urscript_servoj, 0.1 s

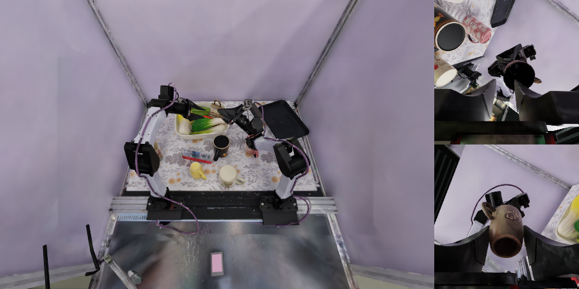R joints 26 104 56 71 -25 80, 391 6 324, 56 75 36, 48 6 -88, 62. L joints -7 104 101 -49 54 -72, 390 99 313, 26 -85 -46, 55 -26 79, 36. Camera -181 11 972, 51 1 -86, 1 -100 -1
servoj([0.4625, 1.8199, 0.9695, 1.2410, -0.4331, 1.3966]) # right
rq_move(74) # right
servoj([-0.1284, 1.8132, 1.7640, -0.8476, 0.9438, -1.2580]) # left
rq_move(151) # left

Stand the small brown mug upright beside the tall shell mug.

servoj([0.4627, 1.8169, 0.9694, 1.2587, -0.4325, 1.3992]) # right
rq_move(196) # right
rq_move(148) # left
